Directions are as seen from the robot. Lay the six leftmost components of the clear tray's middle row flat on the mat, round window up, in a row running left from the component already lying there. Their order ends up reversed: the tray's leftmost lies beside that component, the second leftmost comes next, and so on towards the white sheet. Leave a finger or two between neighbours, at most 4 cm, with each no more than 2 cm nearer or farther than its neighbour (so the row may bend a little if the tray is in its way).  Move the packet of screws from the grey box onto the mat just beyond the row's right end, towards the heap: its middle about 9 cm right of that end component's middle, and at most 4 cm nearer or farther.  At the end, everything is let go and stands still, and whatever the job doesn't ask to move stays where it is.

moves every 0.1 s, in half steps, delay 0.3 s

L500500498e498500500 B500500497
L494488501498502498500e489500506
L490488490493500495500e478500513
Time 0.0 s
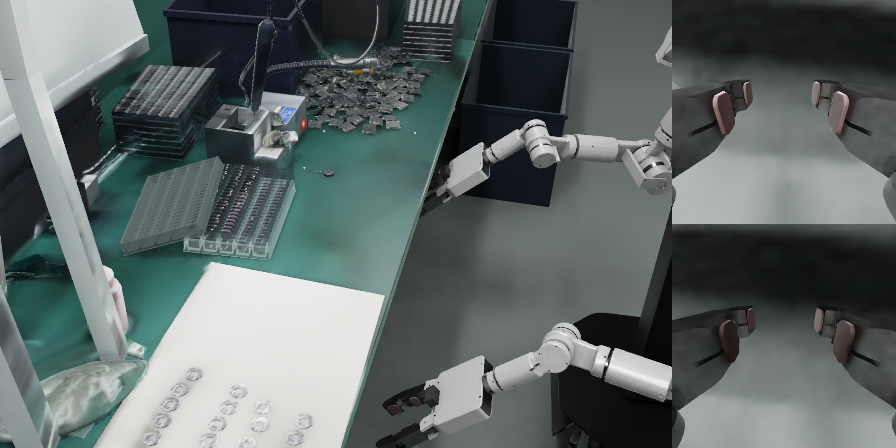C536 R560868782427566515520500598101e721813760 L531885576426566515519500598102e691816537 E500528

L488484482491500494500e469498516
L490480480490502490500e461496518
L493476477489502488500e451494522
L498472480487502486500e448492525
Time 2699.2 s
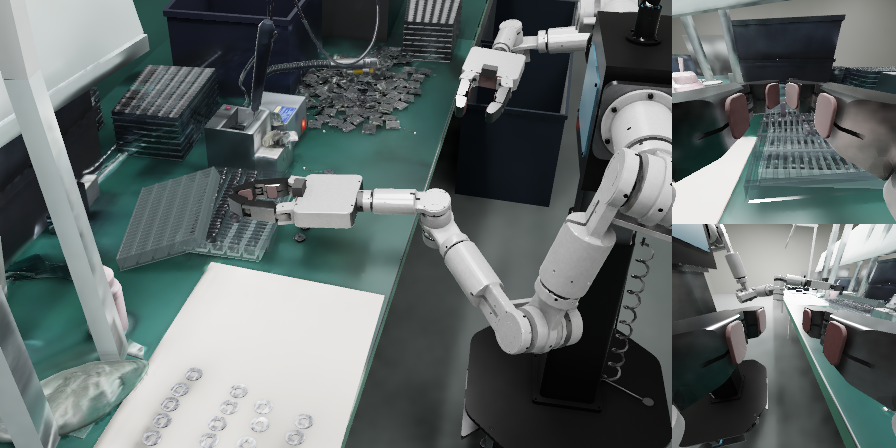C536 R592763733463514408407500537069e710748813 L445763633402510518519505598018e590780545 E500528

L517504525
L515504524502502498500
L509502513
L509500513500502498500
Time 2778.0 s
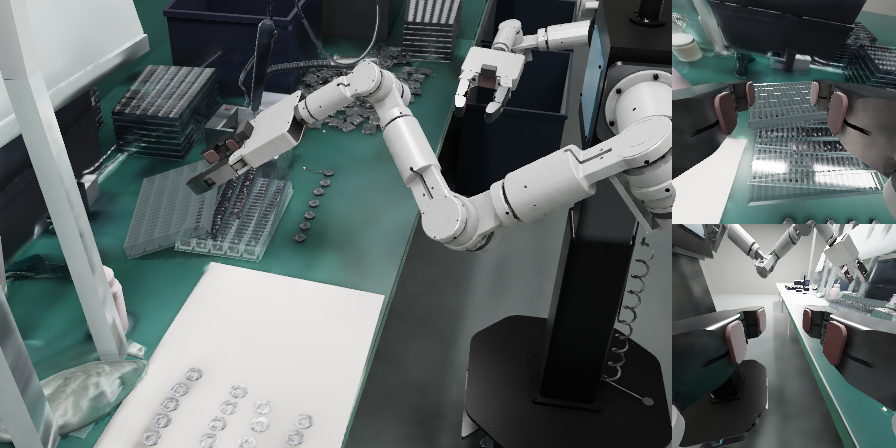C536 R592763733463514408407500537069e709742811 L428750641421559517516493598099e553726561 E500528

hold
hold
hold
hold
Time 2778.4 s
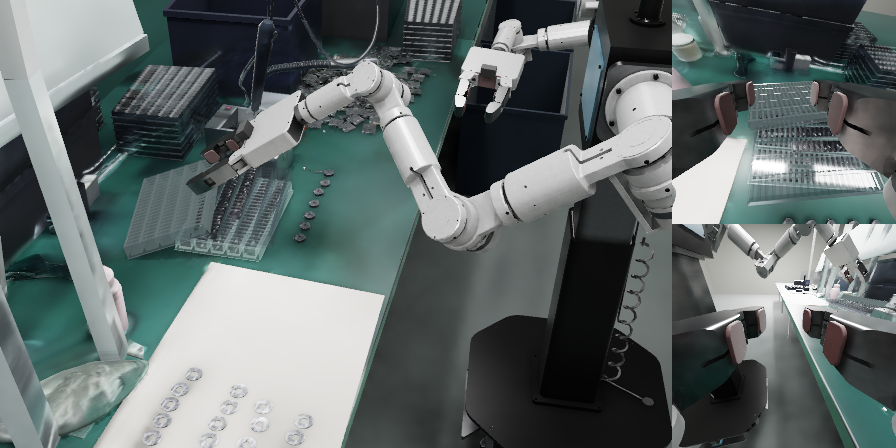C536 R592763733463514408407500537069e709742811 L428750641421559517516493598098e553726561 E500528

hold
L510506510498502502500e506514501
L534526538495510507500e524544508
L567548573492518512500e547580513
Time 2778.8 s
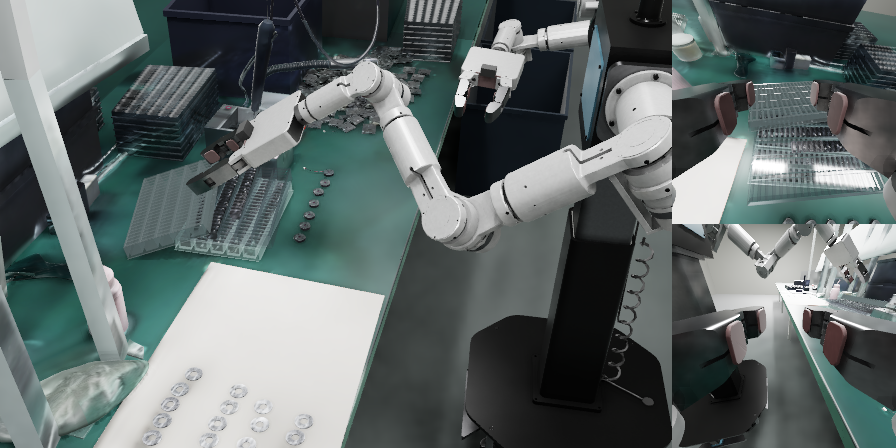C536 R592763733463514408407500537069e709742811 L428750640420558517516494598099e554729561 E500528

L602558598493524516500e571606519
L631552607497528517500e592616521
L643536599501524516500e608614520
L644520580505520513500e614602521
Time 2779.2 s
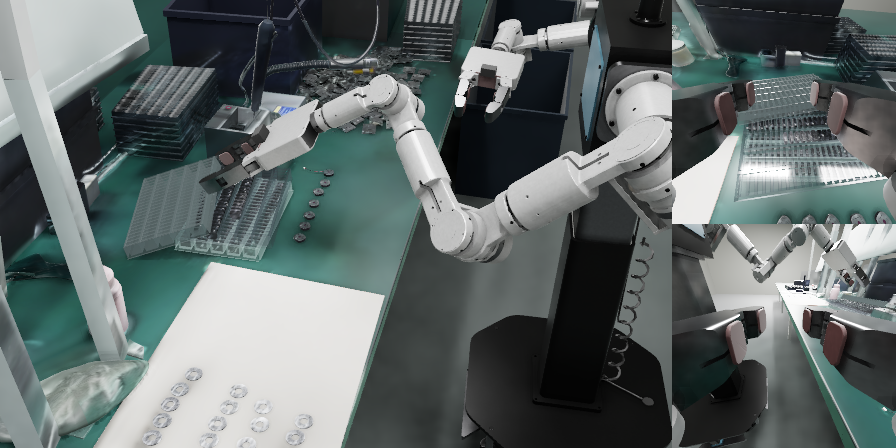C536 R592763733463514408407500537069e709742811 L444758656417551525530502595099e565744564 E500528

L627500559507516513500e609580516
L600494532508508509500e590558511
L560498513505504503500e556532507
L523502506e523512504
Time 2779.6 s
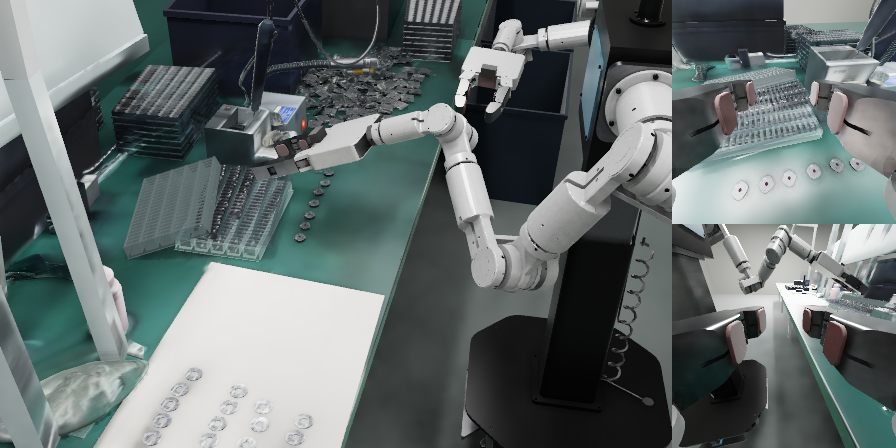C536 R592763733463514408407500537069e709742811 L471760673417540538543503590100e584762568 E500528

L504500501
hold
hold
hold
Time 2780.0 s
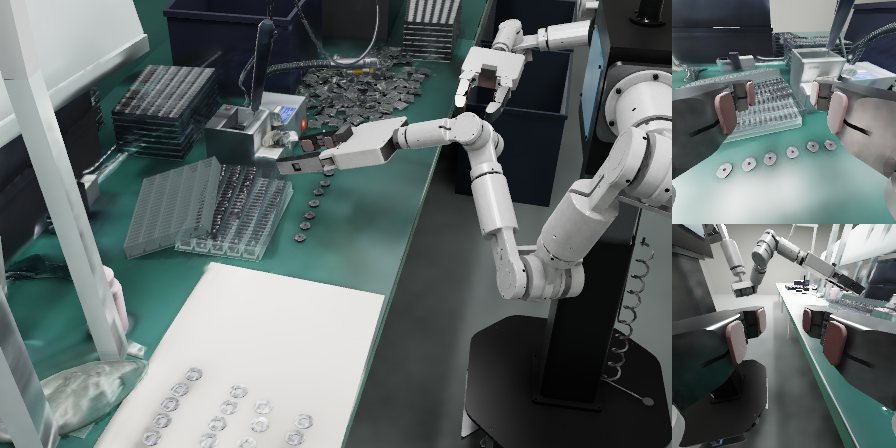C536 R592763733463514408407500537069e709742811 L477760674417539540544502590099e592767569 E500528

hold
hold
B500495500
B501490499
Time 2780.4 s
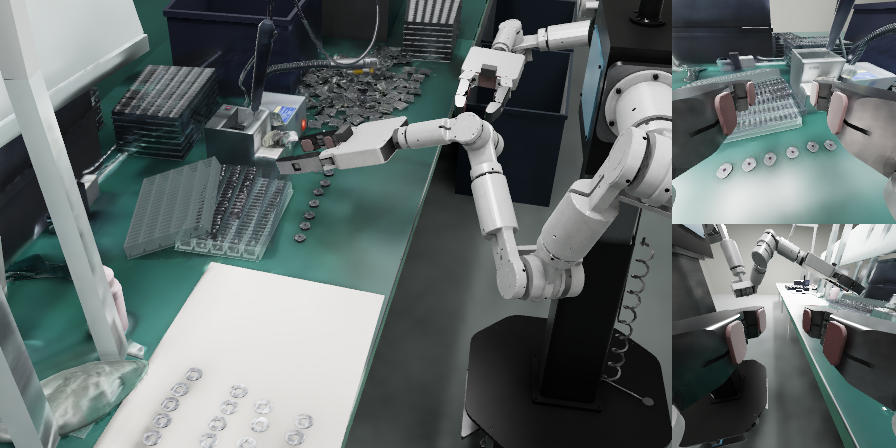C536 R592763733463514408407500537069e709742811 L477760674417539540544502590099e592767569 E500528

B501485499
B501482500
B502481500
B502481499
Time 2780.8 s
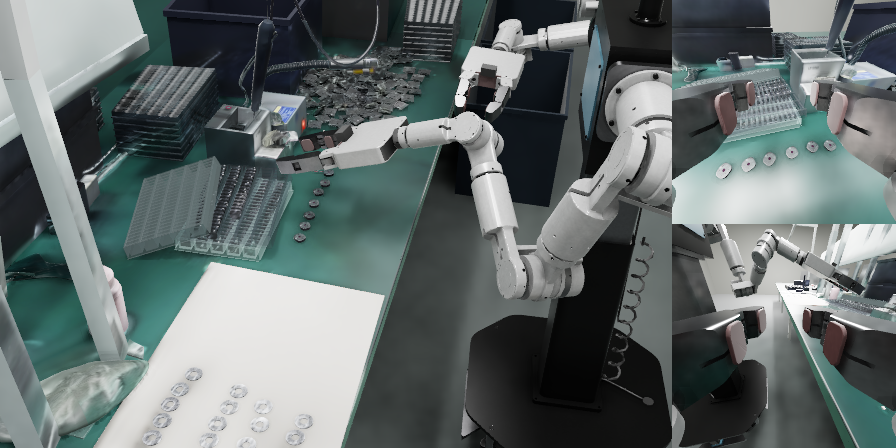C536 R592763734463514408407500537069e709742812 L477760675417539540544502590099e592767570 E500528

B502481499
B502480500
B503480500
B503480500
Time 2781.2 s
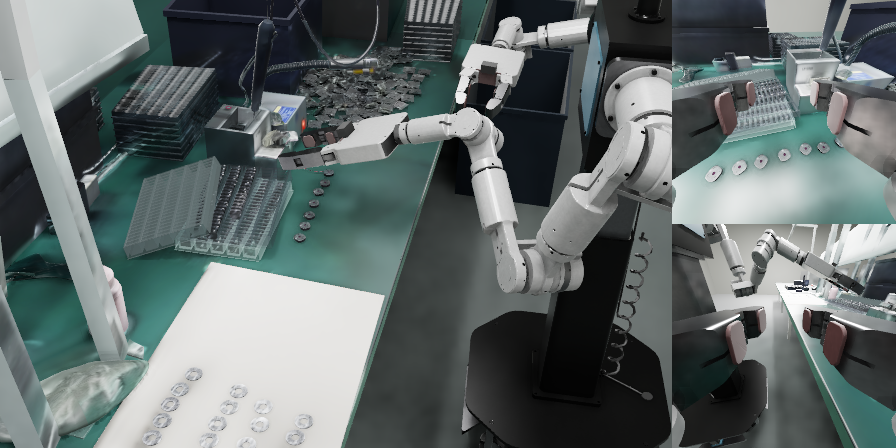C536 R593763739463514408407500537069e710742817 L478760680417539540544502590099e593767575 E500528

B503481499
B503481499
B502481500
B502481500
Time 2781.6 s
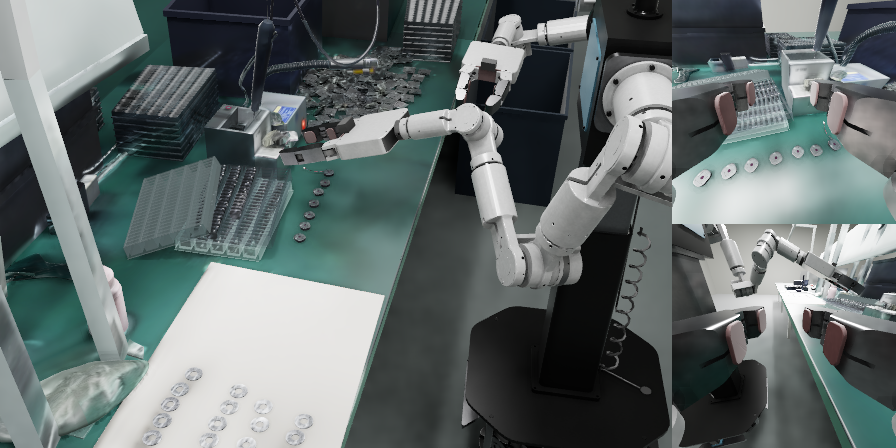C536 R593763744463514408407500537069e711742822 L478760685417539540545502590098e593767580 E500528

B502481499
B503481499
B503481500
B503480500
